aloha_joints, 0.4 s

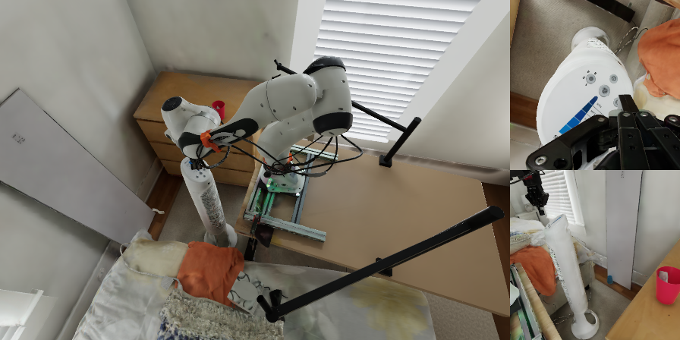R joints -13 -41 43 -155 30 116 -20, 296 180 260, -5 -1 -100, -43 90 2, 0. Camera -96 664 1097, 16 -53 -83, -96 -29 0
[-0.229, -0.715, 0.748, -2.701, 0.528, 2.028, -0.346, 0.00]

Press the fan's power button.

[-0.186, -0.723, 0.793, -2.801, 0.587, 2.142, -0.358, 0.00]
